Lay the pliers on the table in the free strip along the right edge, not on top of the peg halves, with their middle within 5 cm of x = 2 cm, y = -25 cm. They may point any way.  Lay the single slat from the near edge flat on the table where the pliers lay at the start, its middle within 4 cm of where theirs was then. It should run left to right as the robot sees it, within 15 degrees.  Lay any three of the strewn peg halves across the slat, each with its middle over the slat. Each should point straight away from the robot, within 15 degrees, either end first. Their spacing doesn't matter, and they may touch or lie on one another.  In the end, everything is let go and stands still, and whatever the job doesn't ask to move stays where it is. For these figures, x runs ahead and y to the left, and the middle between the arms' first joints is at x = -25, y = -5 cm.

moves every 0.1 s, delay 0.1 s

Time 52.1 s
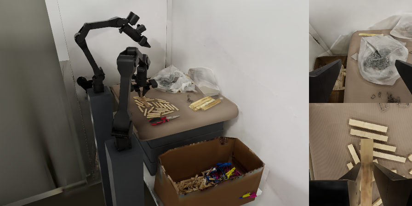C529 R487647540493598520594500535015 L489586612572562531539501408086

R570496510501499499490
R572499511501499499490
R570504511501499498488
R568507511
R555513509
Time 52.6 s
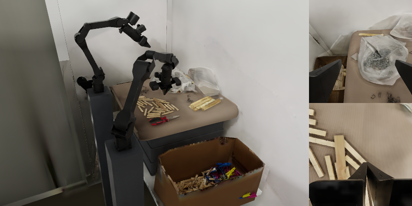C529 R522647545494597522593498536000 L489586612572562531539501408086

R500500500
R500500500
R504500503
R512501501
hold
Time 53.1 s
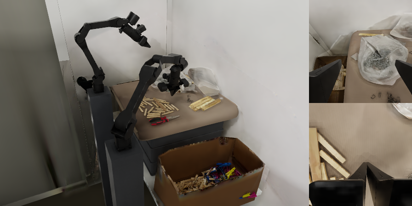C529 R531649546493597521593498536000 L489586612572562531539501408086

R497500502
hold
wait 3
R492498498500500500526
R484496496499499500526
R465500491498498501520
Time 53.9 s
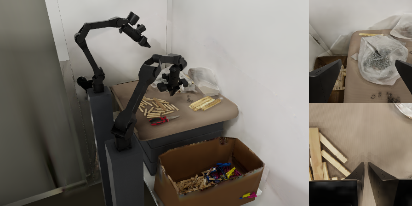C529 R529648546493597521593499536016 L489586612572562531539501408086

R452504487498497502500
R452510487498497502500
R460512489
R476511493499499501500
R487510497
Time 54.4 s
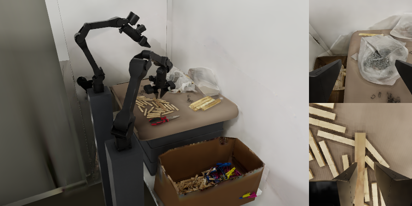C529 R509651541491598518592501540025 L489586612572562531539501408086

R496505500
R498502499
R500500500
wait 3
R500500502
R500501503
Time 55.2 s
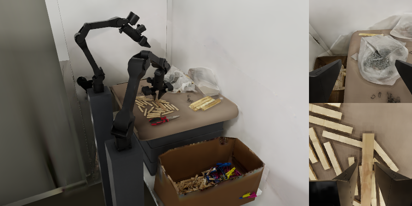C529 R507653540490598518591502541025 L489586612572562531539501408086

R501502504500501500500
R500502505
R500501505500502500500
R500501504
R500502502
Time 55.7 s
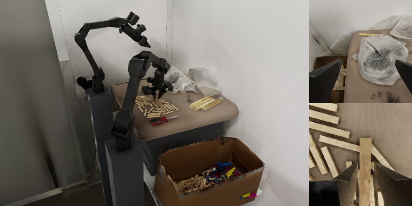C529 R507653542491598518592502539025 L489586612572562531539501408086

R501504500
R500505499
R500505500
R500505501
R500505500
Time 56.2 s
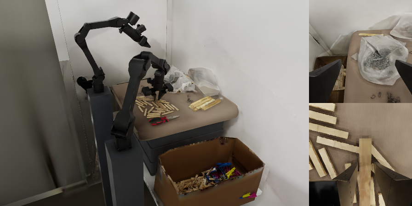C529 R507655542491598518592502538025 L489586612572562531539501408086

R500505499
R500506499
R500500500
R500500500
hold
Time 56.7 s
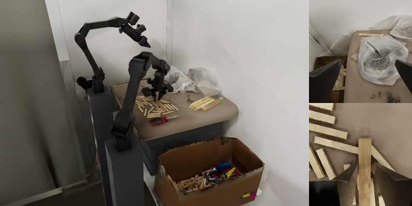C529 R507656542491598519592501538025 L489586612572562531539501408086

hold
hold
R500502500500500500475
R500501500501500500475
R500501499500500500485
